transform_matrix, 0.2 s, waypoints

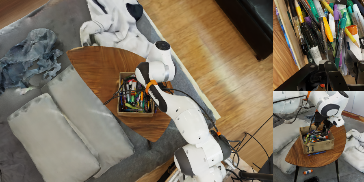R 534 -183 123, -2 33 -94, 93 35 10, 18. Camera 298 149 1503, 17 -19 -97, -74 -67 0
matrix: -0.365 0.931 -0.021 0.534 0.876 0.351 0.331 -0.183 0.315 0.102 -0.943 0.123; gripper: 0.018

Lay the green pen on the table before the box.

matrix: -0.298 0.948 -0.111 0.551 0.889 0.318 0.329 -0.179 0.348 -0.001 -0.938 0.089
